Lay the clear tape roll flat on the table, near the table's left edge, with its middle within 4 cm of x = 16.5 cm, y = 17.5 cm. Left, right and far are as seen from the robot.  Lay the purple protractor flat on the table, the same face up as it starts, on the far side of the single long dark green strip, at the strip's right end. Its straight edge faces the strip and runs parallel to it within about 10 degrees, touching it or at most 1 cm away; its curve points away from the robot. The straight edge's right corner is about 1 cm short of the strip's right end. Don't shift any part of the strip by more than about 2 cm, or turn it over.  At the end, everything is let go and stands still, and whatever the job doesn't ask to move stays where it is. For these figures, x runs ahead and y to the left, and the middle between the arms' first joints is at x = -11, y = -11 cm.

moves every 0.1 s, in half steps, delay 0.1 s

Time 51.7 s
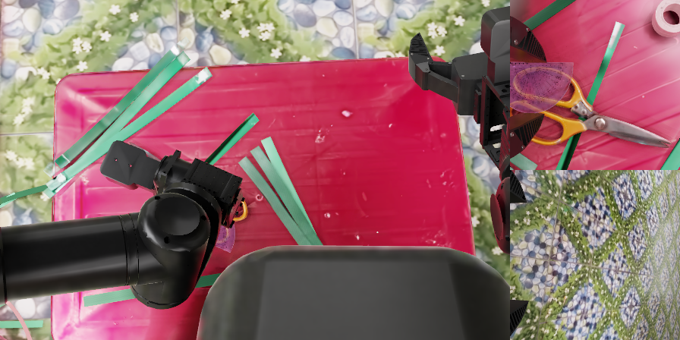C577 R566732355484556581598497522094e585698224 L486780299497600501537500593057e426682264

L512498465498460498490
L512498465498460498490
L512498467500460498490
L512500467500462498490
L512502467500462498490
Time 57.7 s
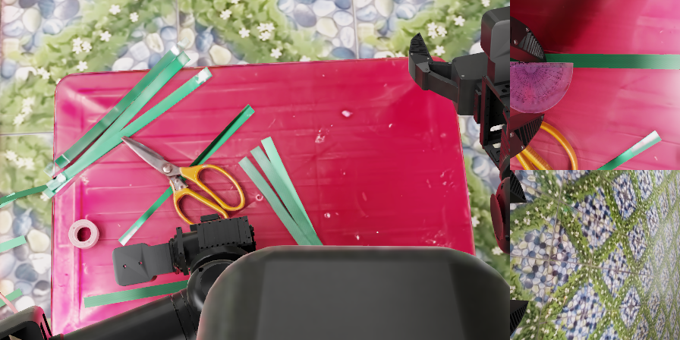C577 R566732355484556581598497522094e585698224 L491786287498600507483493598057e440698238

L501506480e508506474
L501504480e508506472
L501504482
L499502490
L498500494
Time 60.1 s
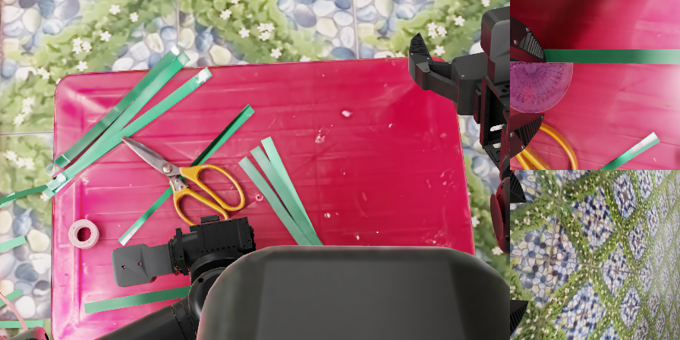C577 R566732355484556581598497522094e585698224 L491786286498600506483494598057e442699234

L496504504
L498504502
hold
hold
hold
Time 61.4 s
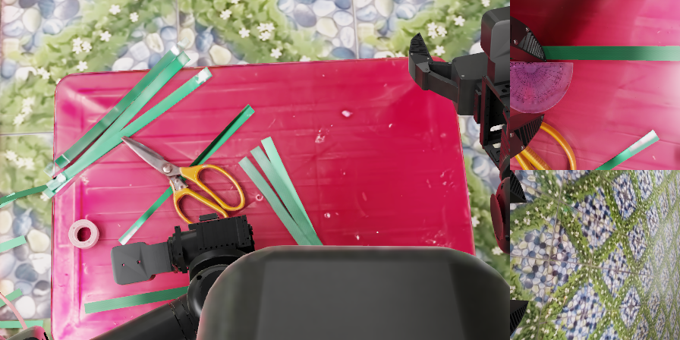C577 R566732355484556581598497522094e585698224 L491786287498600506483494598060e442699234

L498498500
L498496500
L500484500
L502470500
L506440504498504500526e487494515
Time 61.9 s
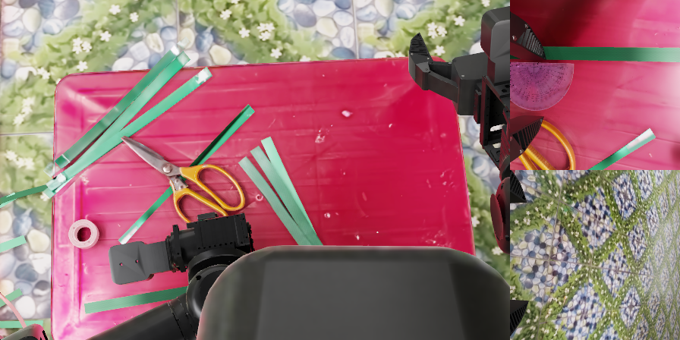C577 R566732355484556581598497522094e585698224 L490783287498600506482494598063e441698237

L507418508496508500527e480490535
L515410521494512498526
L518410527490518497514
L512446525496512498506
L501476522504506502500
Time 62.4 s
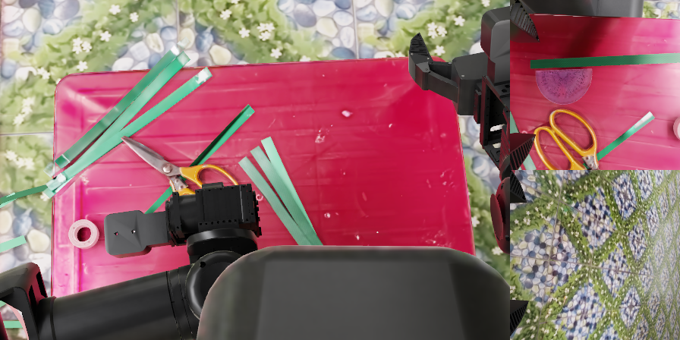C577 R566732355484556581598497522094e585698224 L493765289500600499489501599093e436694249

L500500496
L500502498
hold
hold
hold
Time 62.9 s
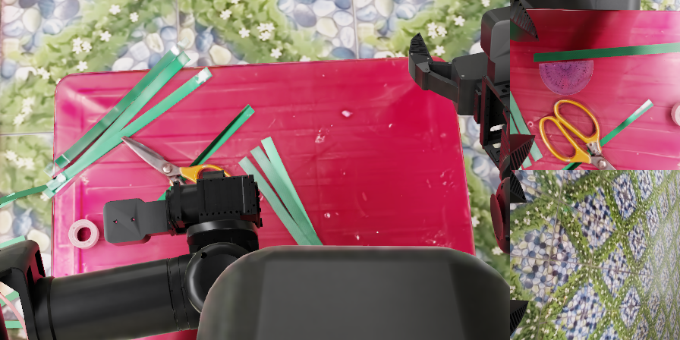C577 R566732355484556581598497522094e585698224 L493763291499600500490500600094e435692254

hold
hold
hold
hold
hold
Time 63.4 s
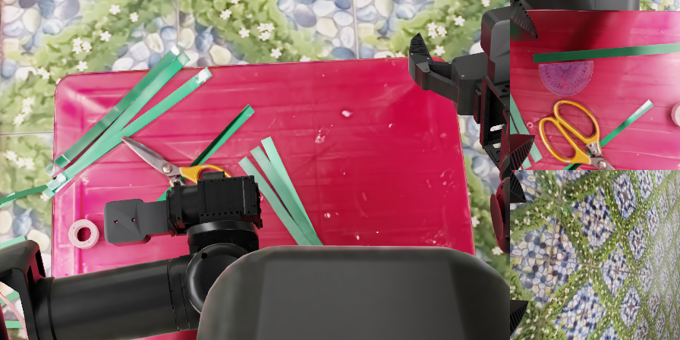C577 R566732355484556581598497522094e585698224 L493764291499600499491500600094e435692254

hold
hold
hold
hold
hold
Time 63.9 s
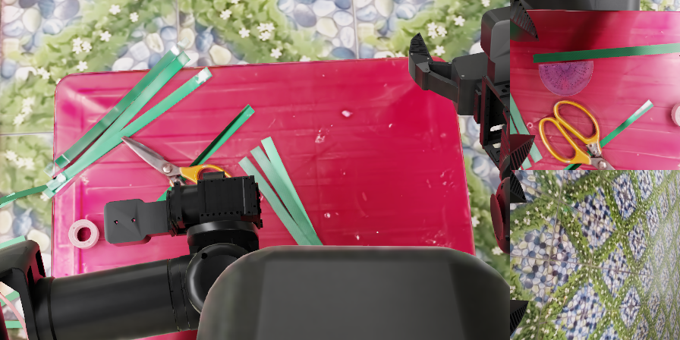C577 R566732355484556581598497522094e585698224 L493764291499600499491501600094e435692254

done
